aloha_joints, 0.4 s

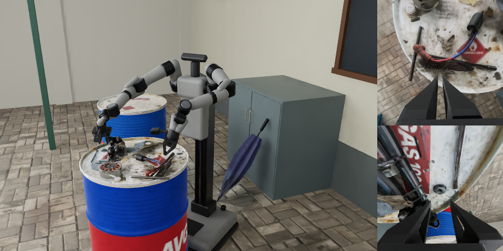R joints -66 18 -60 -46 -10 75 -78, 563 -292 55, -17 -15 -97, 54 -84 4, 41. L joints -70 45 -63 -83 33 43 -51, 579 181 116, 16 -33 -93, -89 -46 1, 9. Torso joints 640. Base. Camera 1791 1135 824, -78 -52 -34, -56 83 0
[-1.223, 0.786, -1.104, -1.451, 0.584, 0.758, -0.895, 0.10, -1.154, 0.317, -1.048, -0.807, -0.171, 1.314, -1.360, 0.46, 0.640, 0.000, 0.000, 0.000]

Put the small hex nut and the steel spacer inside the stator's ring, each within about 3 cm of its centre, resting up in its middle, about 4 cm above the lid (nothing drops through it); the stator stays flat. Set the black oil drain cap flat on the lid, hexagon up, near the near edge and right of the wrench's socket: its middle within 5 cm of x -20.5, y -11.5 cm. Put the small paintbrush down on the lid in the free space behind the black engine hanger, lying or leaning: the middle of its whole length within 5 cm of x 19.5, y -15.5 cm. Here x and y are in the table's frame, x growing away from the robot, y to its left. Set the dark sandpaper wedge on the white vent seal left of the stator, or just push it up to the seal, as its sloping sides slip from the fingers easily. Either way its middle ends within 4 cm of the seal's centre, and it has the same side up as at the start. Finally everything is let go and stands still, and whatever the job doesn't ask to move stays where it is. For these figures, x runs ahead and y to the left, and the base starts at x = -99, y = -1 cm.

[-1.223, 0.786, -1.104, -1.451, 0.584, 0.758, -0.895, 0.10, -1.142, 0.268, -0.941, -0.732, -0.164, 1.348, -1.259, 0.47, 0.640, 0.000, 0.000, 0.000]
